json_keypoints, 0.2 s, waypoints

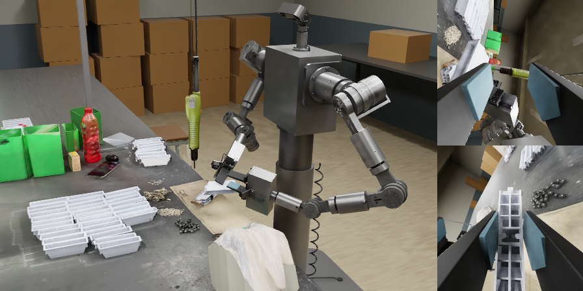R 391 157 139, 62 67 -40, 15 -60 -78, 26. L 375 247 185, 65 -74 17, 9 29 95, 40. Camera 942 1678 871, -32 -88 -34, -94 34 0
{"right": {"points": [316.3, 76.5, 186.6, 387.8, 170.9, 156.5, 394.5, 143.3, 120.5]}, "left": {"points": [296.5, 335.5, 165.0, 377.7, 255.8, 213.8, 372.3, 238.1, 156.2]}}

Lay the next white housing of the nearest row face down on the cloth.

{"right": {"points": [318.8, 83.2, 179.3, 374.9, 176.5, 125.3, 390.0, 147.3, 104.5]}, "left": {"points": [295.1, 333.4, 162.2, 376.4, 253.5, 210.2, 370.5, 235.8, 153.5]}}
